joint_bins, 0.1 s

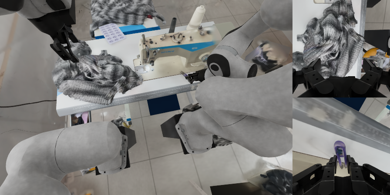R joints -60 3 37 -169 119 153 -32, 285 -305 30, 49 25 -83, -44 90 2, 19. L joints 1 -40 0 -152 0 113 45, 340 234 320, 3 0 -100, -100 -1 -3, 85. Camera -6 34 660, 31 -6 -95, -20 -98 0

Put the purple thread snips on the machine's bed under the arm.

131 129 131 129 135 128 127 0 128 128 128 128 128 128 128 255
